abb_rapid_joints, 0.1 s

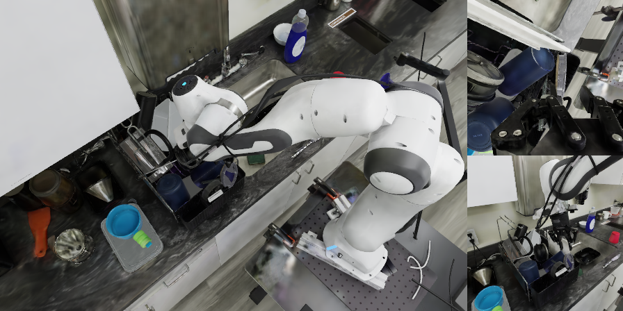R joints 4 0 16 -125 1 109 -93, 428 162 404, -24 -9 -97, -90 -35 25, 40. Camera 69 466 1367, 32 -32 -89, -70 -71 0
MoveAbsJ [4.1,-0.4,16.4,-124.9,1.0,109.4,-92.9], vmax, fine, tool0;
g_MoveTo 40.0;

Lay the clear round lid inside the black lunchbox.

MoveAbsJ [4.1,-0.1,16.5,-128.9,0.7,115.1,-92.1], vmax, fine, tool0;
g_MoveTo 39.9;
